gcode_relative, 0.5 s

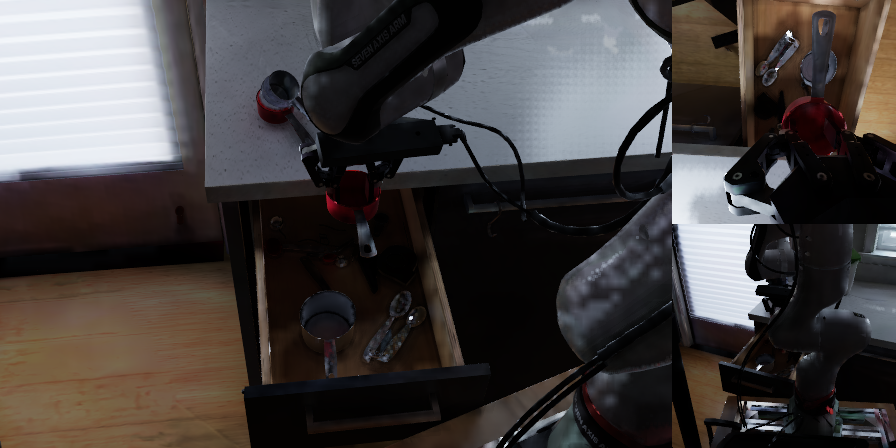R 412 142 65, 0 0 -100, 23 97 0, 42. Camera -284 467 829, 63 -27 -73, -40 -92 0

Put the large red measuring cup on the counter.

G91 G1 X15.7 Y-26.1 Z0.7 A0.0 B0.2 C8.9 S53.0
